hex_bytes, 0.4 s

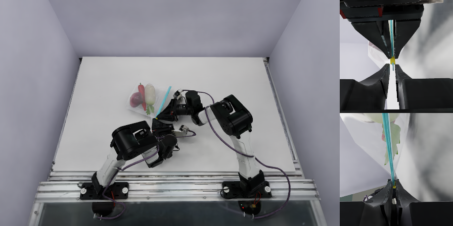R -50 920 517, -96 26 13, 25 96 -10, 6. L -67 919 488, -9 13 99, 22 97 -11, 10. Camera 967, 0 86 50, 100 0 0

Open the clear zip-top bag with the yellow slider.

7FA8017F9800800800FFF7FB8017FE8097FA805FFF
